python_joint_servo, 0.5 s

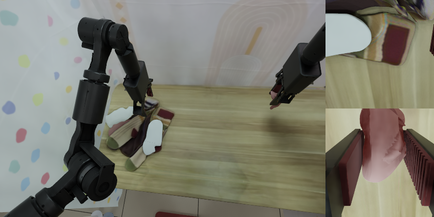R joints -33 79 107 -70 8 122 103, 608 -256 186, 7 -2 -100, -100 5 -7, 32. L joints 5 105 -129 -49 -150 -119 84, 577 197 132, 1 0 -100, 99 -12 1, 83. Camera 246 18 807, 42 15 -89, 12 -99 -11
right.servo_j([-0.578, 1.374, 1.862, -1.223, 0.141, 2.128, 1.792])
right.gripper.move(0.032)
left.servo_j([0.082, 1.830, -2.246, -0.852, -2.621, -2.074, 1.457])
left.gripper.move(0.083)

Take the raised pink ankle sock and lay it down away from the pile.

right.servo_j([-0.730, 1.259, 1.859, -1.277, 0.059, 2.048, 1.622])
right.gripper.move(0.030)
left.servo_j([0.081, 1.846, -2.280, -0.871, -2.576, -2.074, 1.490])
left.gripper.move(0.086)
